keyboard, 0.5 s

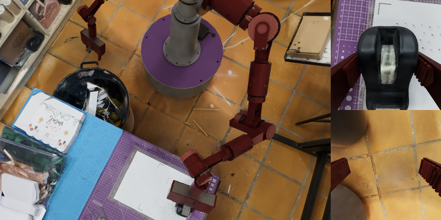R -467 1505 706, -21 95 -23, -77 -1 63, 92. L 75 1038 -161, -14 90 -41, -94 0 33, 56. Base. Camera 1062, 0 98 22, 100 0 0

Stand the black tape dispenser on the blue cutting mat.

L> r21 w2 x41
